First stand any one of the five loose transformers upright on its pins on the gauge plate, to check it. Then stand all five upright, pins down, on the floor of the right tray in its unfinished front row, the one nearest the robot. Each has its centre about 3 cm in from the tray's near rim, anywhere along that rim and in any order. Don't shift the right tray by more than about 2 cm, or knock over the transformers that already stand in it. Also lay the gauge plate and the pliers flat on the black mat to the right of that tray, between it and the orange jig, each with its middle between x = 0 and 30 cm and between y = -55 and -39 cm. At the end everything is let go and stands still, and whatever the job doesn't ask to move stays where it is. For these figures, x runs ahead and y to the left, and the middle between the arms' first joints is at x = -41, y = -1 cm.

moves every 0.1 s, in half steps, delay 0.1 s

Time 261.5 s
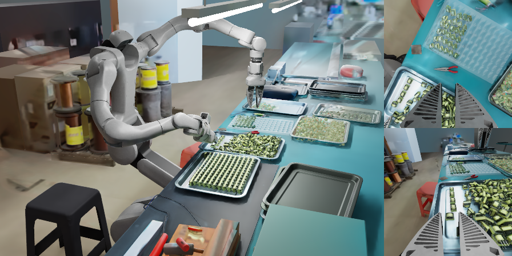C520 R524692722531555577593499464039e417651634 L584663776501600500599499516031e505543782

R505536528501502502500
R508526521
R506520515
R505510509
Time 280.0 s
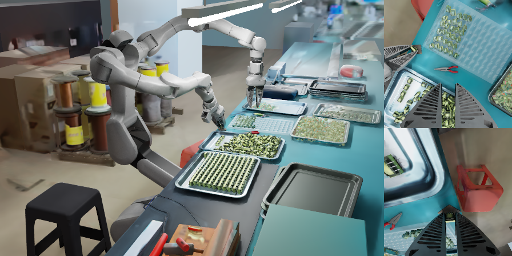C520 R541698795533580549418499557023e464620691 L584663776501600500599499516030e505543782

R495428483500504500490
R491410465498508501490
R478442419497516503490
R469482382495526503490e496548414
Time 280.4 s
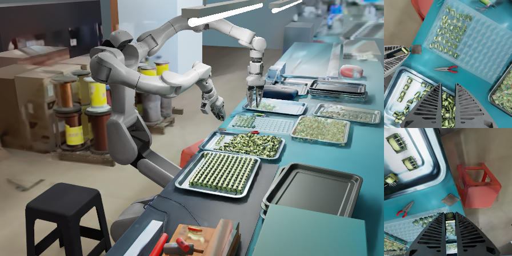C520 R540684791536580548421499561023e466619687 L584663776501600500599499516030e505543782

R459510362494530508490e484560401
R466504358495530505490
R467502362497530505490
R461506363497530505490
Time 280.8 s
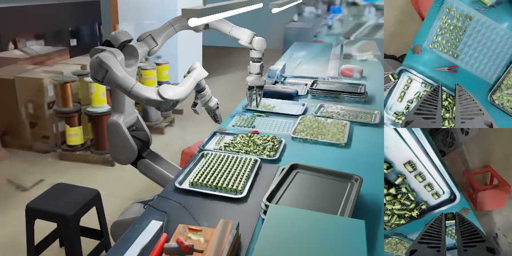C520 R533682765541583537435499576023e463628670 L584663776501600500599499516030e505543782

R463504363497532505490e474508381
R461504363497532505490e488458348
R471494354496534501490
R480486356497534497490
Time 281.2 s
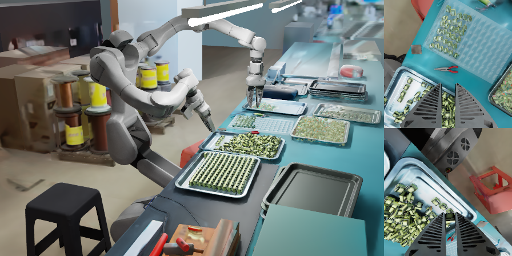C520 R524683736545586525455498589023e457627644 L584663776501600500599499516030e505543782

R470492363498534499490e463426375
R466494366498534499490e455424386
R472486371499532496490
R464490373501532496490
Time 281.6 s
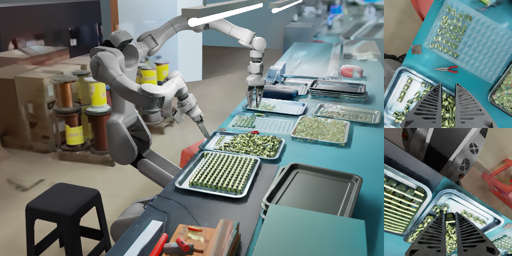C520 R517683710550586513476499597023e447615621 L584663776501600500599499516030e505543782

R458498373499532498490e416454419 L492504494500490500500
R460496372499532496490e411456429 L484508488500478500500
R466488374500532494490 L467516476500458500500
R460494374501532496490 L456522468500444500500
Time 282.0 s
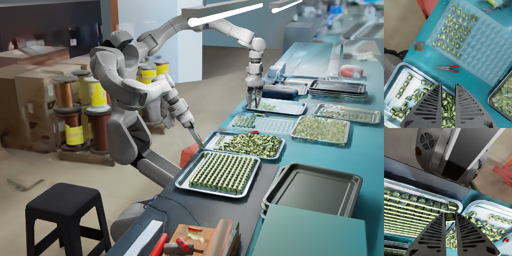C520 R509683689553585503495500600023e433609608 L582664774502600499596499528030e505542782

R456500373499532498490 L446524469502436501500
R450504377500532500490 L445526471503432503500e506512513
R450504377500532500490 L440532477503430505500e510518514
R450506377500532500490 L438536484503430505500
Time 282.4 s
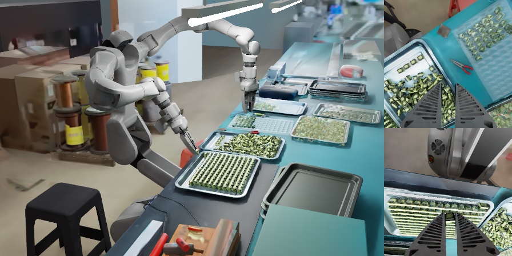C520 R500682661554584490519499598023e407605601 L571669765502600499570499571030e505542782

R459516393500528500490 L441530474502428501500
R468526411500522500490 L437528465502420501500
R485534452500512500490 L433528460502410501500e482468488
R501534479 L430526455504398501500e477464500
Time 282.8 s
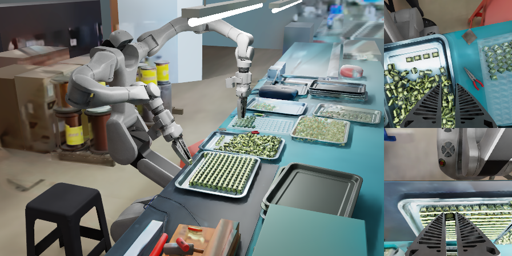C520 R495685645553583482532500595023e391603601 L563674760501600499547501588030e505542783

R499524496 L423528460507390502500e475464515
R496510501 L415532467507384504500e476468527
R497502503 L408534475508388508500e480474532
L410532481506398509500e485484529
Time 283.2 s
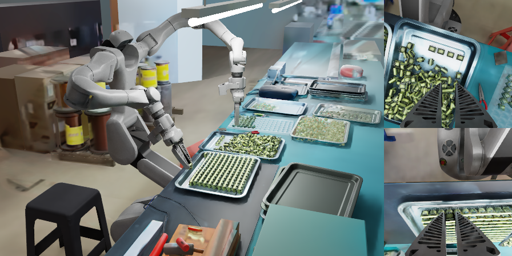C520 R495689643553583482534499594023e390603601 L554679749503600499495502600030e502538784

L421530476503410505500
L436528469502422501500
L446526469504430499500e504506501
L448526468502432499500e513516501
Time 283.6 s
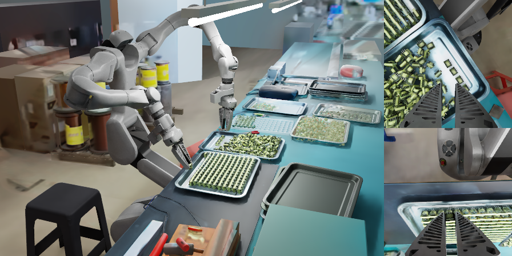C520 R495689644552583482534499594023e390603602 L538684740500600500433500575030e501536786

L449532479502440501500
L458528482502450501500
L470520489502466501500
L479516497502478501500
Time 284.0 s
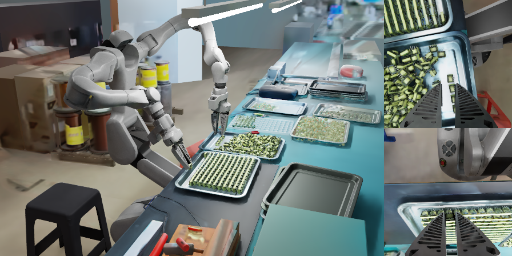C520 R495689644552583482534499594023e390603602 L530688734499600500411499545030e502538784

L487508497502490501500
L492504500
L496502501e504506507
L496502501e503506510
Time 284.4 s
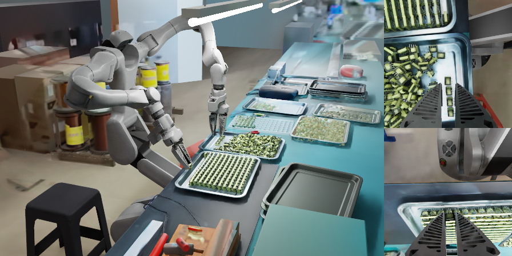C520 R495689644552583482534499594023e390603602 L529689734499600501409499542030e503540783

L497504503
hold
hold
hold
hold
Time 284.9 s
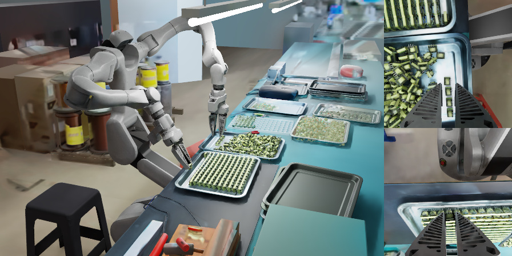C520 R495689644552583482534499594023e390604602 L529689734499600501409498541030e504541784

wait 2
R503516497 L500520500
R505532497 L499540498498500499500
R505534497 L502546499
R504528499 L500546500
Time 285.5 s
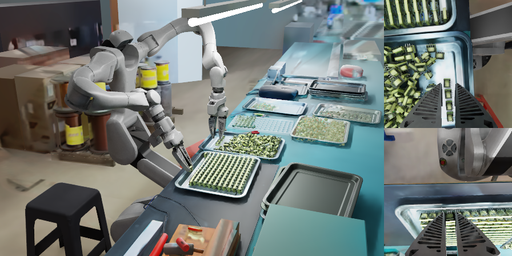C520 R496692643553583482533500594023e390605602 L528694734499600501409499542030e505543783

R506524498 L501538498
R504522499 L501530498
R502512499 L503516497
R500506500 L503506497
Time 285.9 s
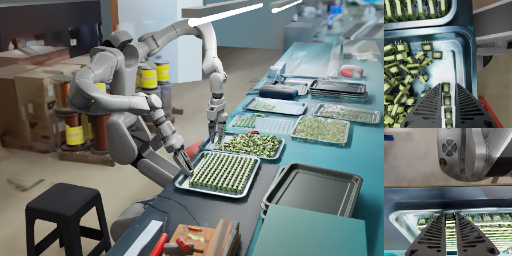C520 R497697643552583482533499594023e392606602 L528701734499600501409499541030e508548782

R502502499500500500514 L505500497
R502502499500500500507 L505500497
R501500498500500500505
hold
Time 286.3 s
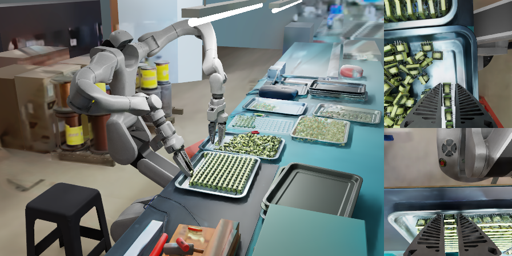C520 R497697643552583482533499594030e392606602 L528701734499600500409499541030e508548782

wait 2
L500500500500498500486
L500500500500498500486
L499500502500500500494
L498500501500500500494
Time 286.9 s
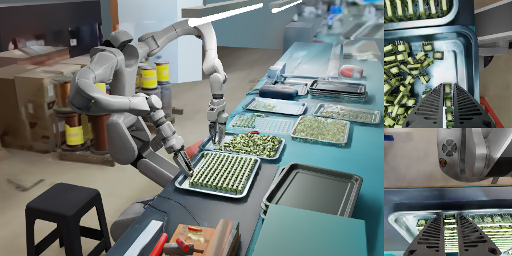C520 R497697643552583482533499594030e392606602 L529701734500600500409499541023e508548782

L498500501500500500494
R497482503 L498500501500500500504
R493464504
R492436510507506502506
R490420515512510505506
R507444525527522509505
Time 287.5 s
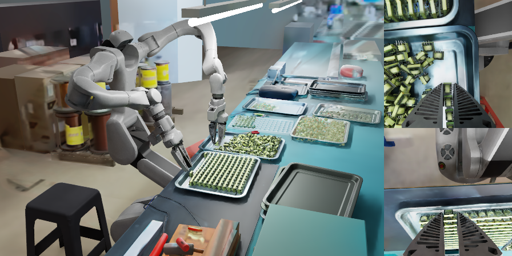C520 R494689645549586484536497593033e392603601 L529701734500600500409500541023e508548782

R520478536544536517500
R533490537549542520500
R535492538549542520500
R531494539549540520500
